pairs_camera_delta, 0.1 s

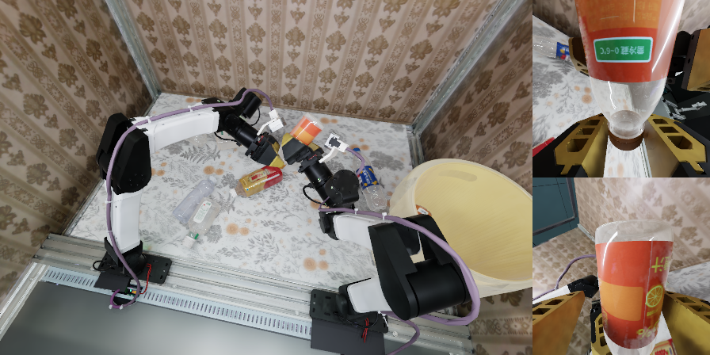R 77 -100 642, -50 -83 23, 48 -5 87, 93. L 41 -45 676, 80 60 -2, -23 27 -94, 38. Camera 751, 0 -54 -84

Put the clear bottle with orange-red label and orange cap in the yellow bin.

R: position x=+0 y=-7 z=+9 rotation rx=-0.9 ry=+1.9 rz=+1.2 grip=+1 | L: position x=+0 y=+0 z=+0 grip=-38
